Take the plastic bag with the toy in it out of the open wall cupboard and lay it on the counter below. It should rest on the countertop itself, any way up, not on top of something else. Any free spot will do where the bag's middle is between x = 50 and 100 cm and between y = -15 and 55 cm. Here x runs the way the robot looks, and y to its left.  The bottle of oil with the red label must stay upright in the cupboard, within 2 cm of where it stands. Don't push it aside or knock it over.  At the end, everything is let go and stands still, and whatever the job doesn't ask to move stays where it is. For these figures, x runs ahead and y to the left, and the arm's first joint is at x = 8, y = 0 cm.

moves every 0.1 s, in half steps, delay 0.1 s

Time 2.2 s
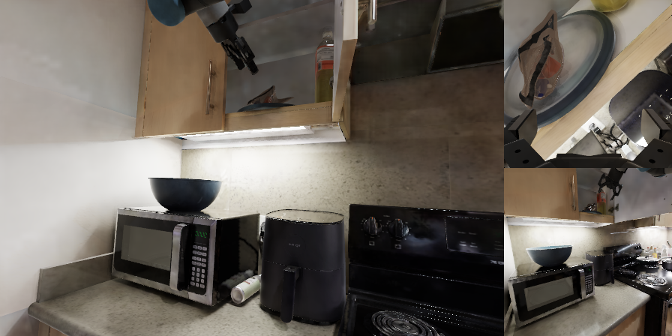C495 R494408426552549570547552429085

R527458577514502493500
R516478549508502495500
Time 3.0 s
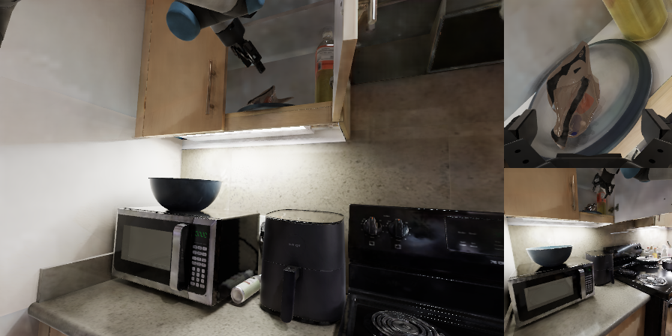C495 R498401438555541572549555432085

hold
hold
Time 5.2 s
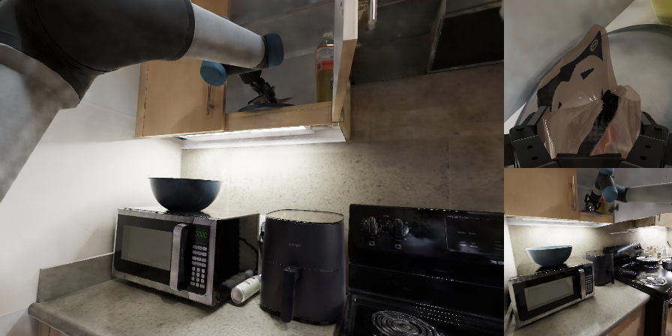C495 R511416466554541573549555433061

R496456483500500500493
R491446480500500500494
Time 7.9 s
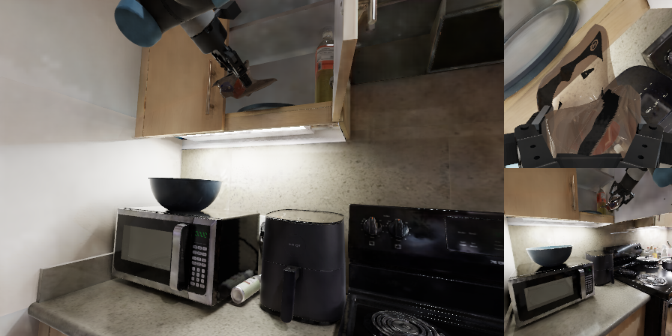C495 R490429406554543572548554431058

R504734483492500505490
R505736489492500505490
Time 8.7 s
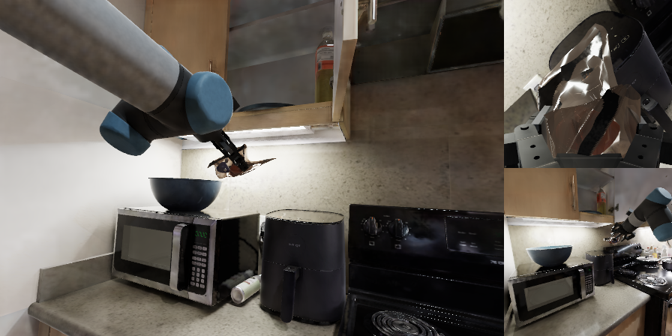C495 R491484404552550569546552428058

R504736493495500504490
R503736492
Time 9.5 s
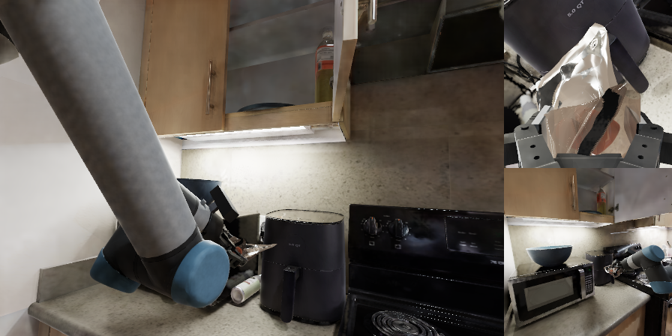C495 R493540404551552568545551427058

R494700491
R494676491
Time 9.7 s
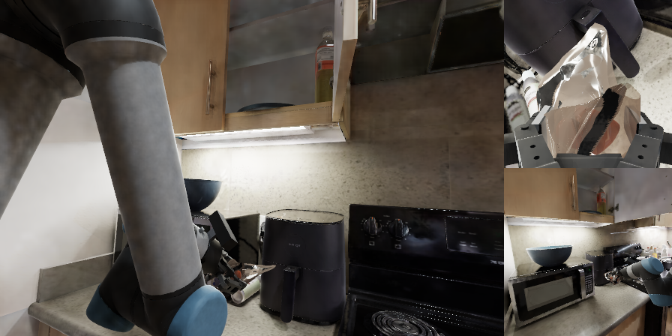C495 R493554404551552568545551427058

R495642492
R494614494
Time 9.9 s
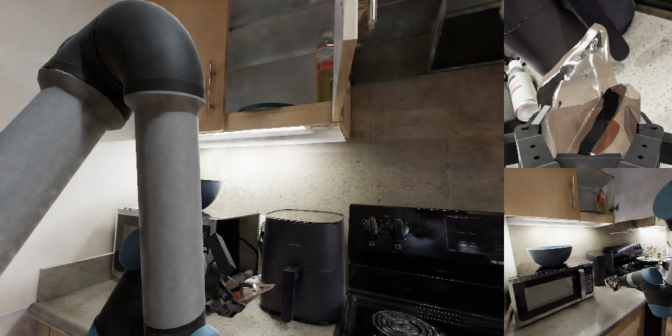C495 R492565404551552568545551427058

R496586495
R498566496
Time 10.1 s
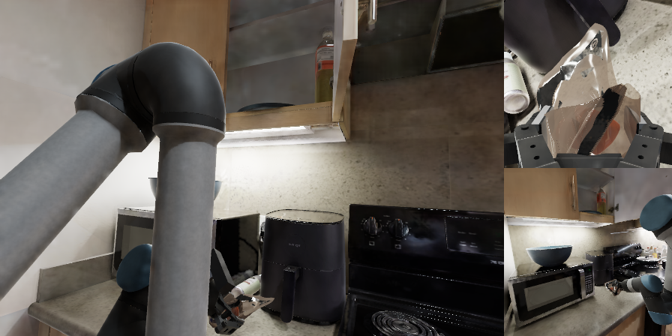C495 R492572403551553568545551427058

R498544499
R498528499
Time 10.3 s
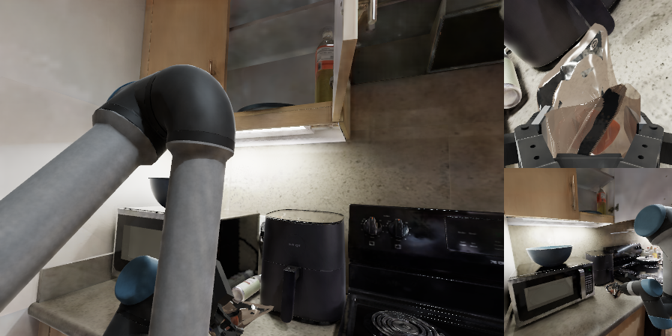C495 R492577403551553568545551427057

R498516499
R498508499
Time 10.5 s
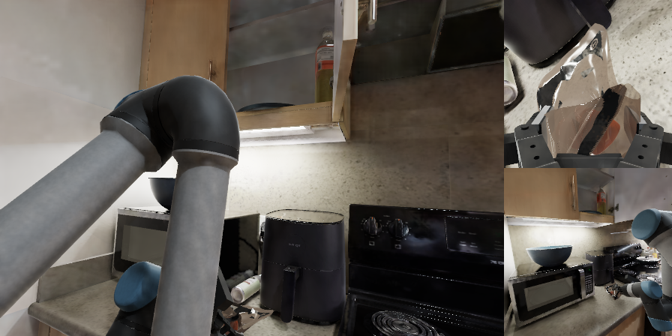C495 R492579403551553568545551427057

hold
hold
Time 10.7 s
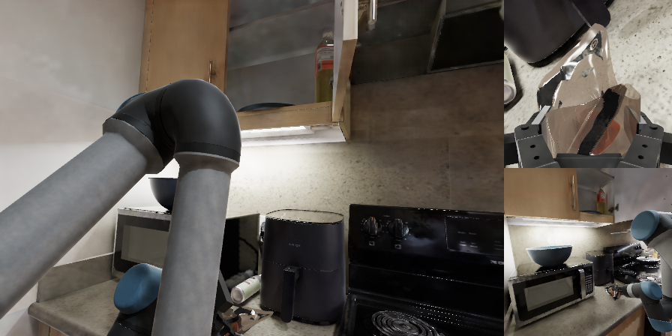C495 R492579403551553568545551427057

hold
hold
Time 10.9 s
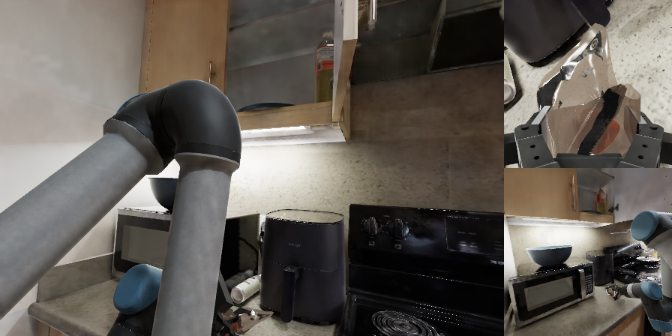C495 R492579403551553568545551427057

hold
R500498500497500501528
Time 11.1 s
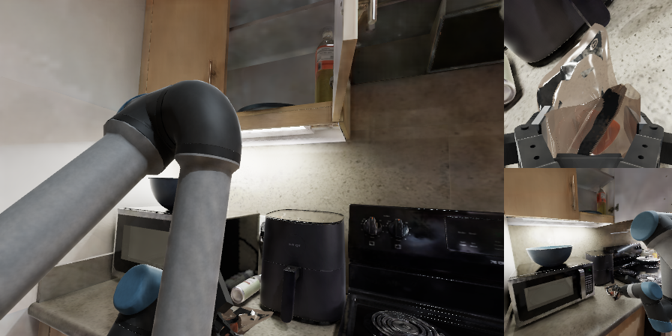C495 R492579403551553568545551427057

R498498499497500501528
R498498499497500501528
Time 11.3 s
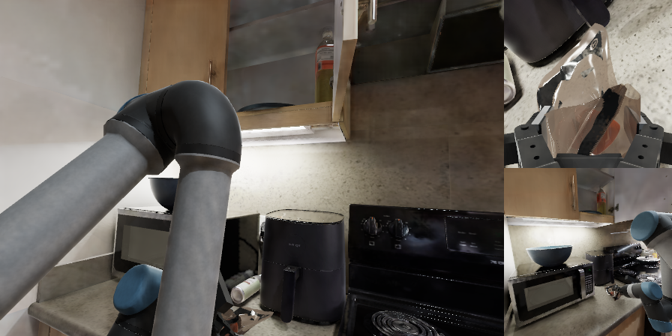C495 R492580403551553568545551426057

R498498499500500500528
R490488486500500500527
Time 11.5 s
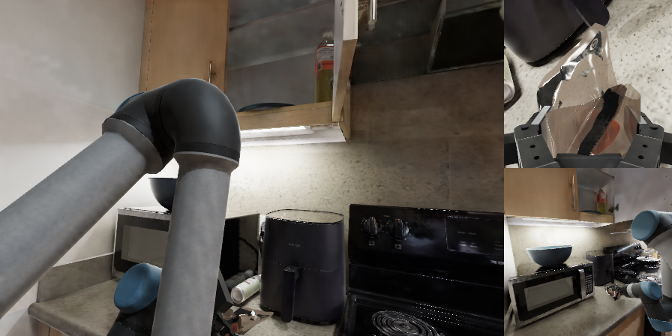C495 R492580403551553567544551426064

R480478473500500500514
R464452453
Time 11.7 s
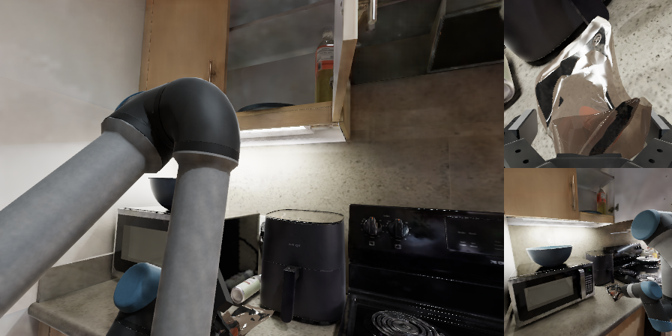C495 R492579403551554567544551426085

R453430437
R453396437
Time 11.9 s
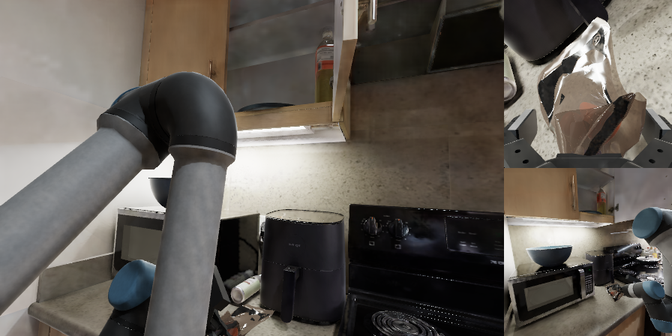C495 R490577400551554567544550426085

R457370441
R465372454
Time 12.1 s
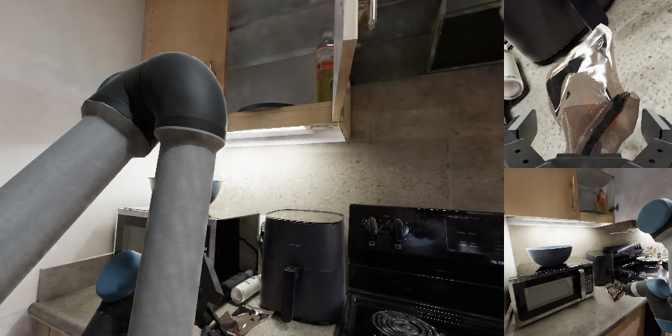C495 R487572396551554567544550426085

R472384466
R482418476
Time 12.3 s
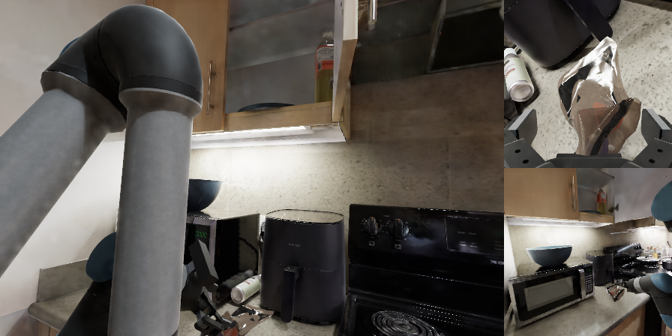C495 R485563393551554567544550426085

R488448485
R494472491
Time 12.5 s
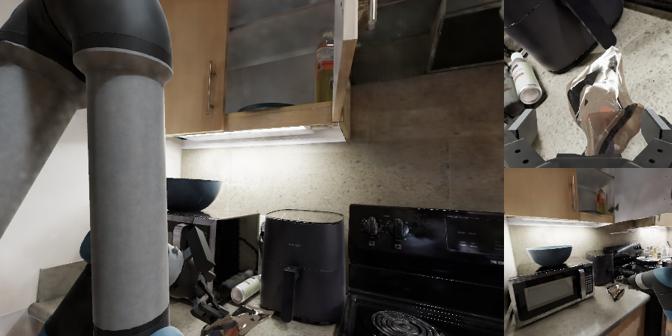C495 R484558392551554567544550426085

R498486496
R498494499
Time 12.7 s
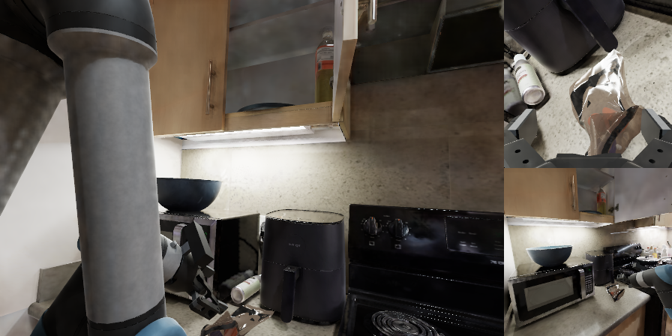C495 R483556391551554567544550426085

hold
hold
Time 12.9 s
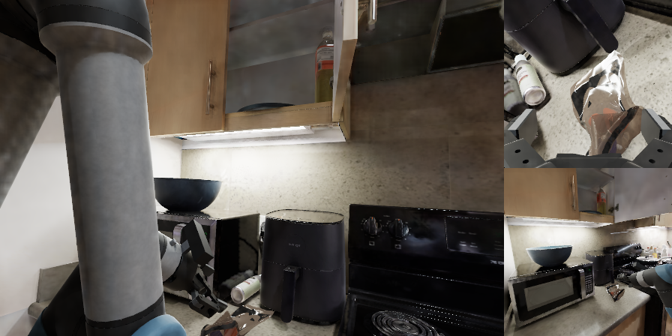C495 R483555391551553567544550426085

hold
hold
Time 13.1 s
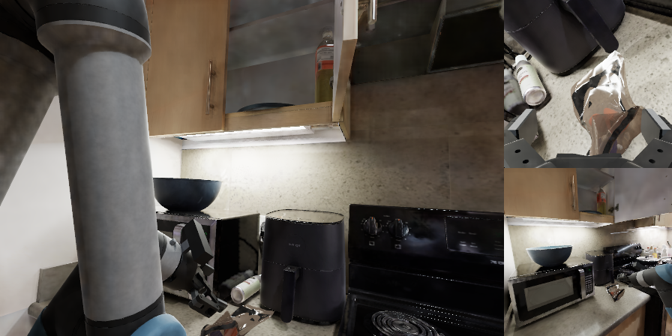C495 R483555391551553567544551426085

hold
hold
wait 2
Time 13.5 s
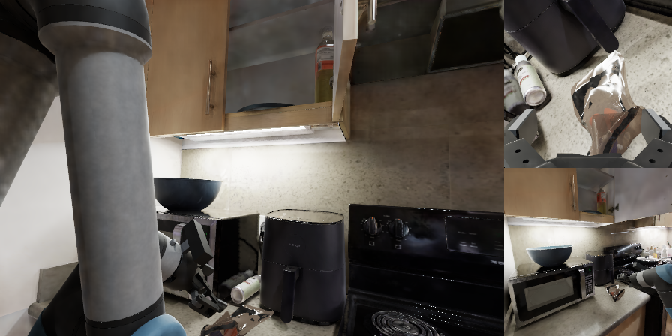C495 R483555391551553567544551426085

hold
hold
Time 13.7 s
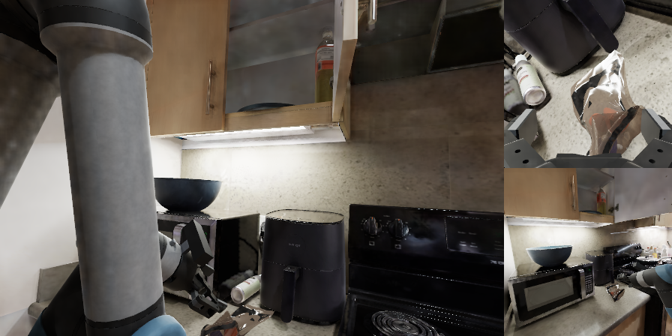C495 R483555391551553567544551426085

hold
hold
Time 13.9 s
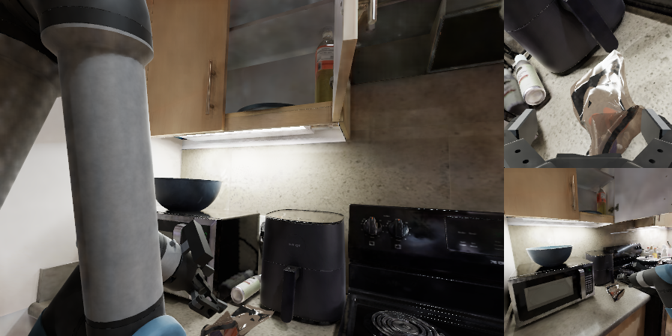C495 R483555391551553567544551426085

hold
hold
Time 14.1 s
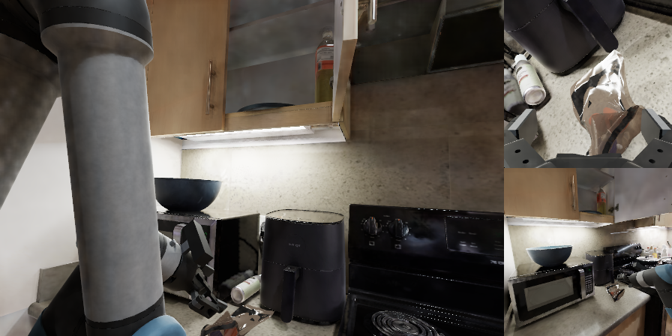C495 R483555391551553567544551426085

done
